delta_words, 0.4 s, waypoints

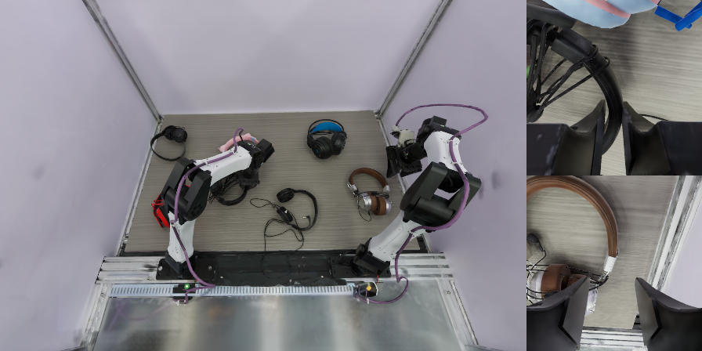R 488 741 439, -3 97 26, 100 1 8, 50. L -90 814 428, -22 95 24, 98 21 6, 15. Camera 855, -2 86 51, 100 2 0

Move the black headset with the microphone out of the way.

R right 0 close 1 L down 13 near 2 tipaway 0 close 15
